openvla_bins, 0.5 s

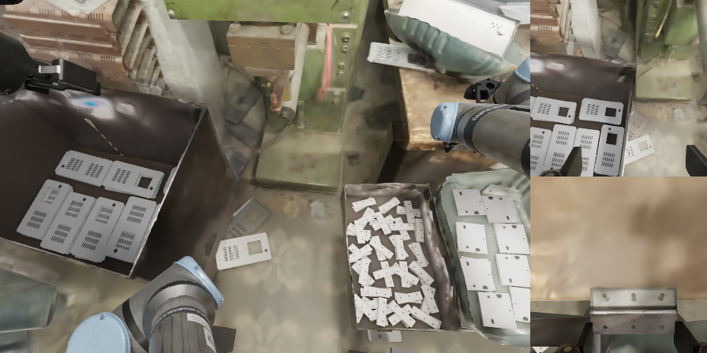R 541 -77 847, 8 40 91, 99 3 -10, 71. L -307 -141 491, 12 -3 99, 99 7 -12, 87. Camera 771, -9 -45 -89

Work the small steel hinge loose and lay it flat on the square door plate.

128 128 126 125 128 128 90 128 128 128 128 128 128 255
